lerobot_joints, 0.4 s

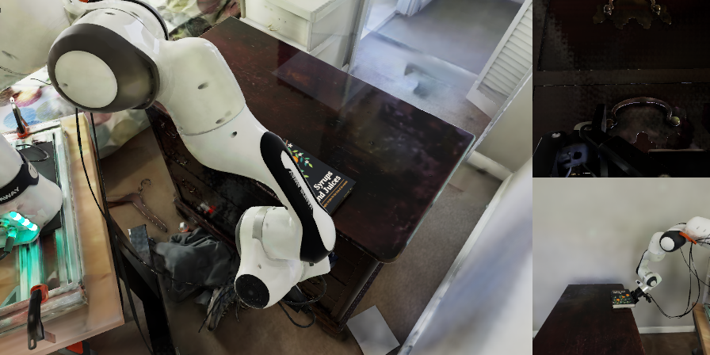R joints -14 64 -21 -97 109 123 -146, 602 -248 -93, 64 39 -66, -51 86 2, 88. Camera 331 -572 771, 21 52 -83, 93 -38 0
{"j1.pos": -14.4, "j2.pos": 63.9, "j3.pos": -21.0, "j4.pos": -97.1, "j5.pos": 108.9, "j6.pos": 123.3, "j7.pos": -145.9, "grip.pos": 100}

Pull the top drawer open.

{"j1.pos": -14.5, "j2.pos": 65.3, "j3.pos": -20.6, "j4.pos": -94.9, "j5.pos": 111.3, "j6.pos": 123.6, "j7.pos": -146.0, "grip.pos": 100}
